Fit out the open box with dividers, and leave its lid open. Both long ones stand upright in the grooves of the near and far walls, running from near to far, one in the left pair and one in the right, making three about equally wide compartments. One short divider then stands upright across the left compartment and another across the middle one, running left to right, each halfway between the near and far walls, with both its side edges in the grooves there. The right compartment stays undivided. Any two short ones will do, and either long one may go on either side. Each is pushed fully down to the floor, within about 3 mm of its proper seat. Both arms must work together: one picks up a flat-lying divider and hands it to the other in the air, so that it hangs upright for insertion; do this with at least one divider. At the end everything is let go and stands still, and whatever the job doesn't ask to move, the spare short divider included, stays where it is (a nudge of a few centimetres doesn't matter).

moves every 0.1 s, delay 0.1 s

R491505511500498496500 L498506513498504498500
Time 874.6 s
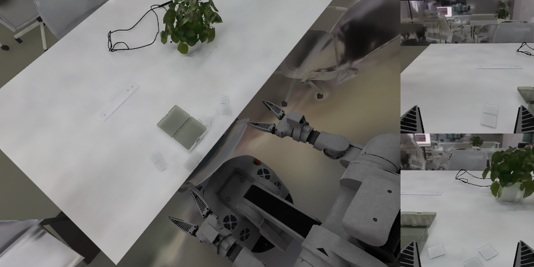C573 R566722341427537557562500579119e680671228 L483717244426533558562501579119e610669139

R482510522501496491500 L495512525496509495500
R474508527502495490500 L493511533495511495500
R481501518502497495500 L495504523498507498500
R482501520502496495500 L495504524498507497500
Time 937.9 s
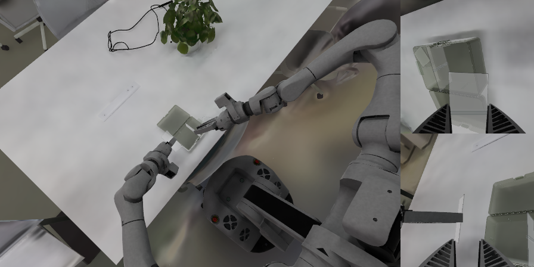C573 R500727319423562486536561570029e640638358 L470745313518577561433555450045e479637194

L521486517516498489500
L521486517515498489500
R489510498 L512493509509498493500
R479517496 L504498502503499498500e501508495
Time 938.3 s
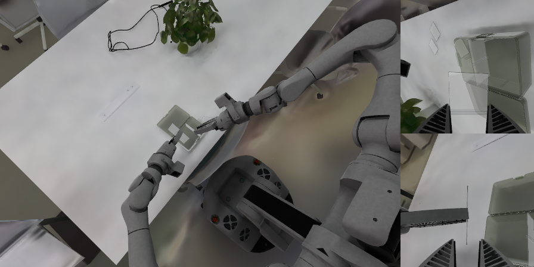C573 R499727320423562486536562570029e639639358 L478740320526560576443573462045e480642189

R479520493 L500498501
R485517493 L502502498
R488513494 L502502497
R489510495 L501501498
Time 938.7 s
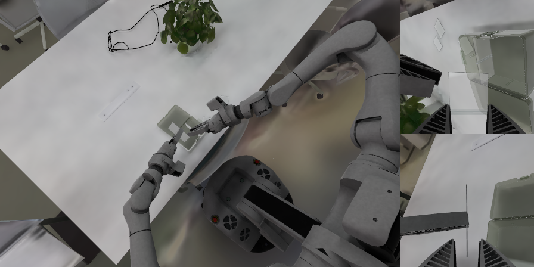C573 R491733319423562486536561570029e628640360 L478739321525558578444574463045e480644188

R491509496
R492507497
R493505497
R494503497
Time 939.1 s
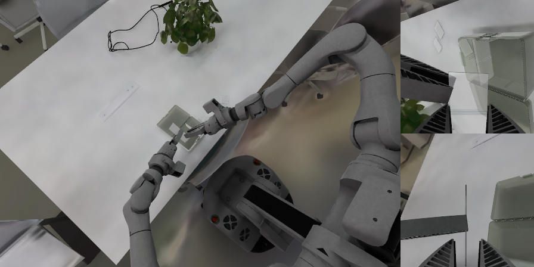C573 R488736318423562486536561570029e623642360 L478739320526558577444574463045e480644187

R495503497
R495503498
R495503498
R495502498
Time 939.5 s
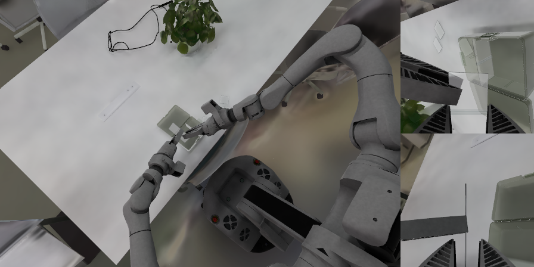C573 R486738317423562486536561570029e621643360 L478739320526558577444574463045e480643187

R497501498
R498500498
R499499499
R499498499
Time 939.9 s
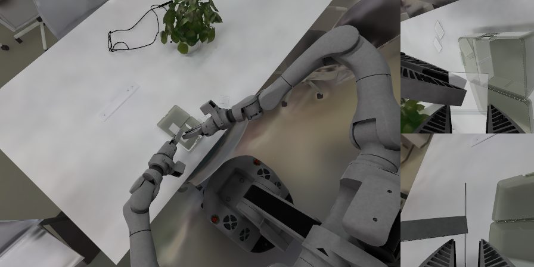C573 R485739317423562486536561570029e620643360 L478739320526558577444574463045e480644187

R499498499
hold
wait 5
R500500500500500500495
R500500500500500500495
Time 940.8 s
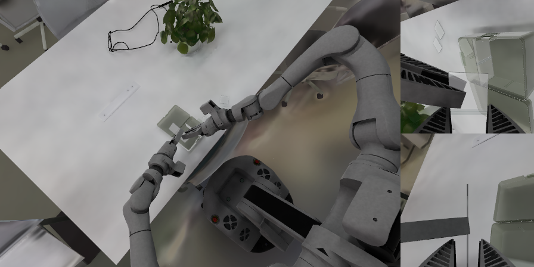C573 R485738317423562486536561570028e620643360 L478739320526558577444574463045e480644187

R500500500500500500491
R500500500500500500491
R500500500500500500491
R500500500500500500493
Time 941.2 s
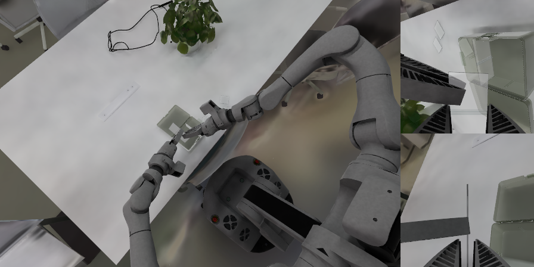C573 R485738317423562486536561570014e620643360 L478739320526558577444574463045e480644187

R500500500500500500495
R500500500500500500495
R500500500500500500495
hold
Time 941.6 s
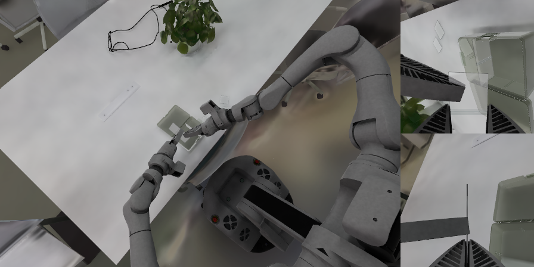C573 R485738317423562486536561570001e620643360 L478739320526558577444574463045e480644187

hold
hold
R500500500500500500506 L500500500500500500516
L500500500500500500516
L500500500500500500511
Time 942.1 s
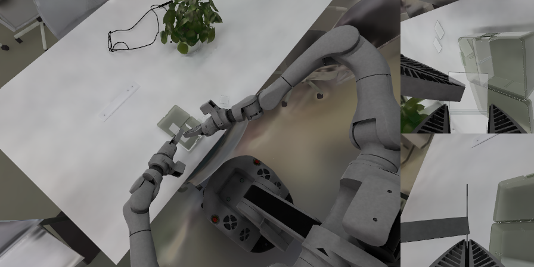C573 R485738317423562486536561570001e620643360 L478739320526558577444574463054e480644187

hold
hold
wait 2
L496491488
L492482477
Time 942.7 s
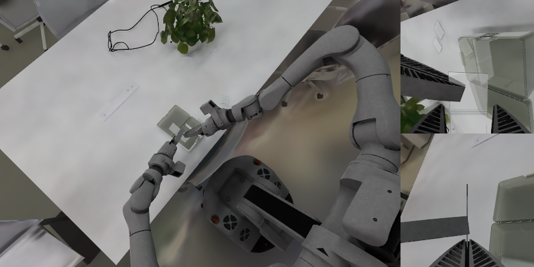C573 R485738317423562486536561570001e620643360 L478739320526558577444574463060e480643186

L490476474
R503503500504501494500 L493478480499497495495
R505506501509503487500 L495482486497493490495
R503504499511502485500 L496487492495491488491
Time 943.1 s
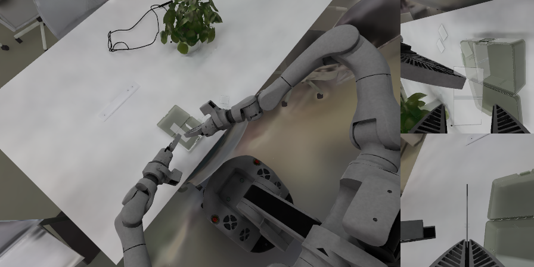C573 R486740318427567490542556571001e617641360 L476732311526558577449576460057e482639180

R503504499510501485500 L496492495494490486491
R504505500510501485500e465488493 L497494497494489486491
R504505501511502485500e462491490 L498495498494489486491
R506508500510502484500 L497494498494489486491
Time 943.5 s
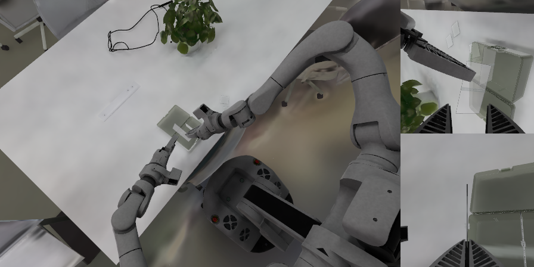C573 R488742318443582503555535576001e603635358 L475729309527559576472580447042e482638179

R506509500509501483500 L495494499494489486491
R504507501510501484500 L494493499493488486494
R503506501510501484500 L494494499493488487500
R503516500508501487500 L495493499494489487500e502502494
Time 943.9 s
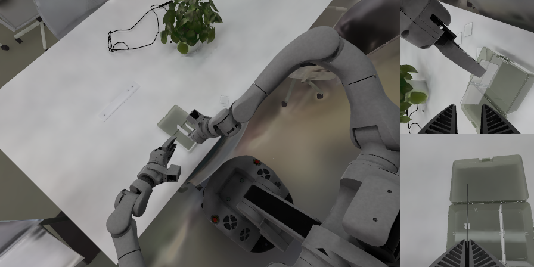C573 R491745319464592516563511577001e588632351 L475727307528561574498578437031e482637178

R502526499506500491500 L497494499494489486500e502502494
R503520498502500495500 L499499496493488485500
R503509500 L499498496493488486500
R502503502 L497495498493488487500
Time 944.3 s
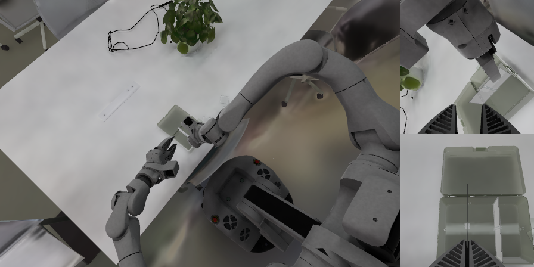C573 R491751319474594522564500577001e578634345 L475725307529561574524570432031e482637177

R502502502 L497495498493488486500
R502502502 L497494498493488486500
R502502502 L497495498493488487500
R501501501 L497495498493488487500
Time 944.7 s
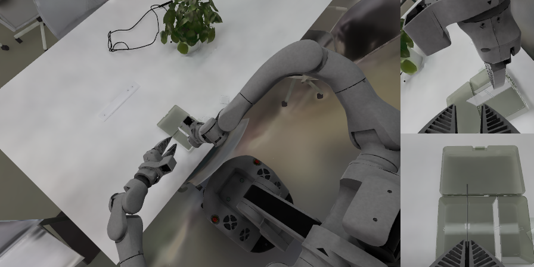C573 R491752319474594522564500577001e578634345 L474722306529562572548556432031e483636175

Re497495497 L497495498493488486500
Re497495498 L498495497493487486500
R497498501 L498495497493487487500
R498499501 L498495497492488487500
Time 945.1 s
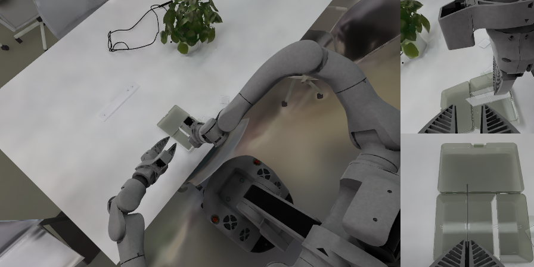C573 R492752319475594522564499577001e578634345 L474720305529563572569538438031e484634174

L498495497492488486500
L499494498493488486500
L499494499493488487500
L499493499493488487500
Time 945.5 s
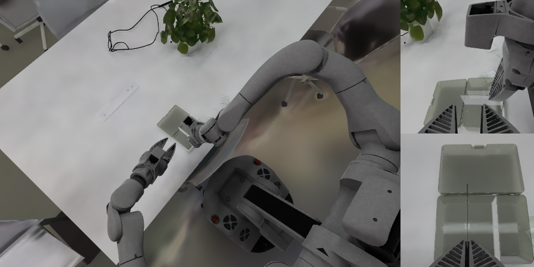C573 R492752319474594522564500577001e578634345 L473718304530565570585516449031e484631173

L499493499493488487500
L498493499493488487500
L498494499493488487500e499499502
L496494499492487488500e499500502
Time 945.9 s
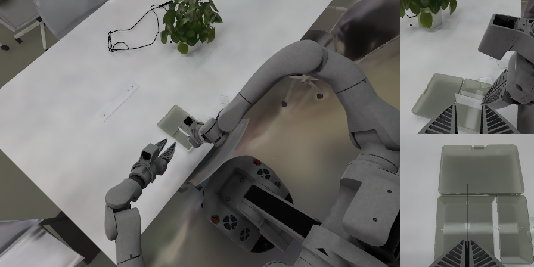C573 R492752319474594522564499577001e578633345 L473715304531565569593495463031e484630174

L499501496491487487500
L500500496491487486500
L498497497492487487500
L497497499495493493500
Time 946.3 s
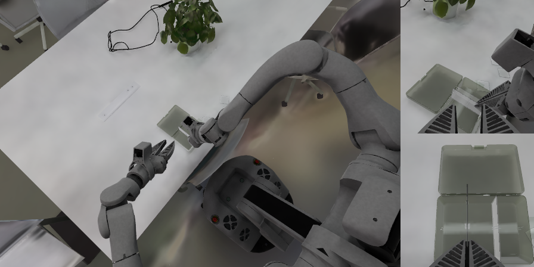C573 R492752319474594522564499577001e578633345 L473713303531567568595473482031e483629175

L497497499495493493500
L499494499494490490500
L498496498496492493500
L498497498495492493500
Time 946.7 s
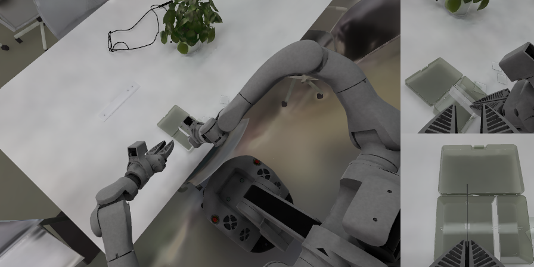C573 R492752319474594522564499577001e578633345 L472712303532567567592461496031e483628177

L498495498493489490500
L498496498495493493500
L499499499498498498500
hold
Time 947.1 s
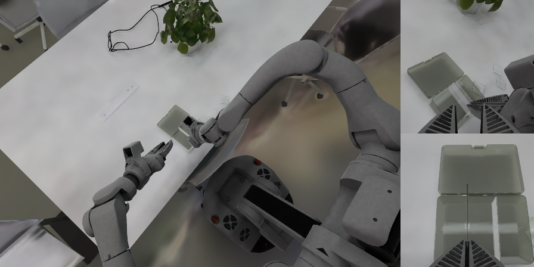C573 R492752319474594522564499577001e578633345 L471711302531568566588452508031e483627179

hold
hold
hold
hold
hold
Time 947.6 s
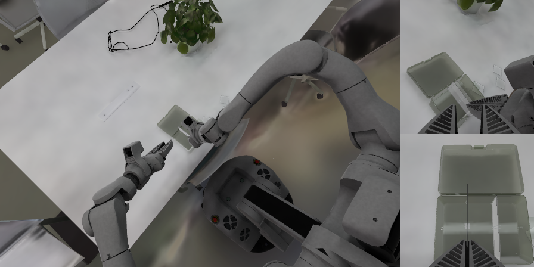C573 R492752319474594522564499577001e578634345 L472711302531569566587452508031e482627179

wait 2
R500504500
R500508500
R500510499
R500507499
R499505500
R498505500
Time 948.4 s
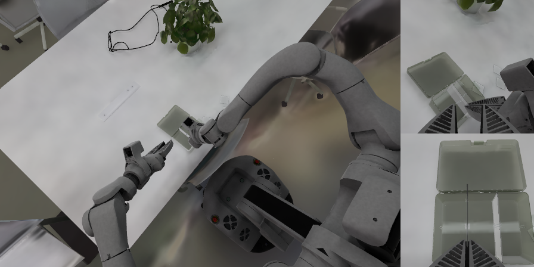C573 R492755319475594522565500576001e577635344 L472711302531569566587452508031e482627179

R499506500
R499506500
R499506500501499500500
R499505500
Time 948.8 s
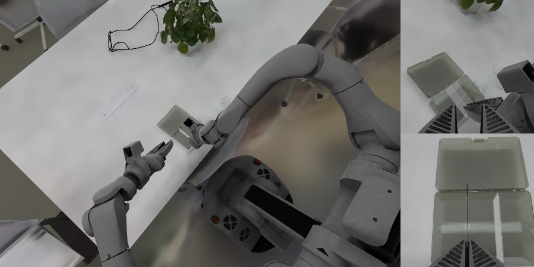C573 R492757319475594522565499576001e577636344 L472711302531569566587452508031e482627179

R499503500
hold
hold
hold
hold
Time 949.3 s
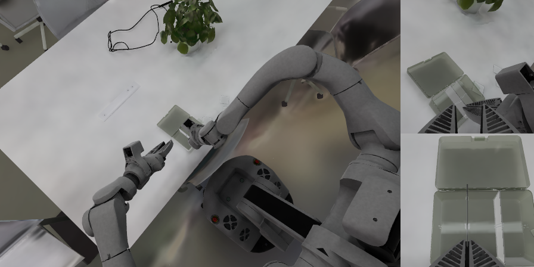C573 R492758319475594522564499577001e576637344 L472711302531569566587452508031e482627179

R499501501
hold
hold
hold
